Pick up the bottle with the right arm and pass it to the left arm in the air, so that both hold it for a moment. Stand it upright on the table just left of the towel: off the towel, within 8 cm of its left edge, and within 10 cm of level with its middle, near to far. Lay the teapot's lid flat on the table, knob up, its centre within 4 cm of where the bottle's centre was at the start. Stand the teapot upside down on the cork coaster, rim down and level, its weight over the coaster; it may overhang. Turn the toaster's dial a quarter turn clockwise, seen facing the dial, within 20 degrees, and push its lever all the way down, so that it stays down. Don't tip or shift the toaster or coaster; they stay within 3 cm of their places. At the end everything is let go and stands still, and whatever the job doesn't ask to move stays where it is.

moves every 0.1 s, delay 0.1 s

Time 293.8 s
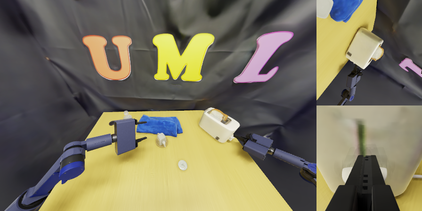C539 R633639337449534579584499554000e656618194 L483604325577537552500418558082e375624234

R500503500
hold
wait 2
R503492496500500500514
R506482491500500500507
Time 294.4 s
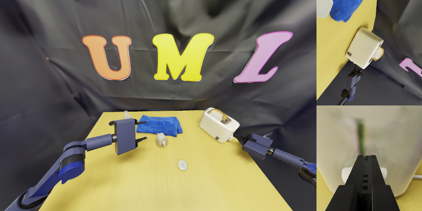C539 R632640339447534578583500556003e658620196 L482605325576537553499418558082e376625232

R509480486500500500517
R512480482500500500515
R512483481500500500527
R512484482500500499520
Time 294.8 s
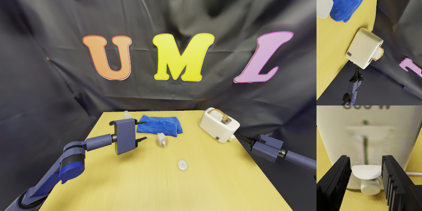C539 R637631330449534579584500554029e660615188 L483604325577537552500418558082e375624234

R512484482500500500528
R512484482500500500520
R512484482499500500528
R512483482500500500520
